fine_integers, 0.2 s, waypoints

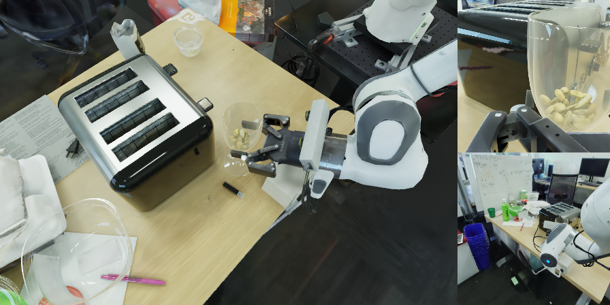R 618 -2 124, 49 -85 -21, -86 -50 0, 74. Camera 831 204 632, -30 -34 -89, -75 66 1
61807,-229,12359,17752,-10192,14413,7391

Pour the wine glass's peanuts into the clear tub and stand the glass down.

61732,-115,13060,17741,-10227,14407,6445
